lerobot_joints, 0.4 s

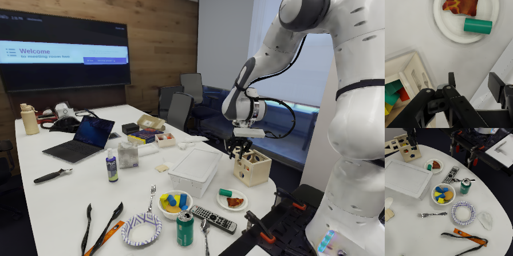R joints -13 23 -7 -134 16 157 0, 479 -178 192, 2 7 -100, 57 82 7, 47. Camera -35 572 662, 70 -62 -34, -66 -75 2
{"j1.pos": -13.3, "j2.pos": 23.3, "j3.pos": -7.4, "j4.pos": -134.1, "j5.pos": 15.6, "j6.pos": 156.7, "j7.pos": -0.4, "grip.pos": 54}

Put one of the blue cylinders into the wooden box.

{"j1.pos": 1.8, "j2.pos": 23.6, "j3.pos": -14.1, "j4.pos": -134.6, "j5.pos": 9.4, "j6.pos": 156.2, "j7.pos": 24.7, "grip.pos": 54}
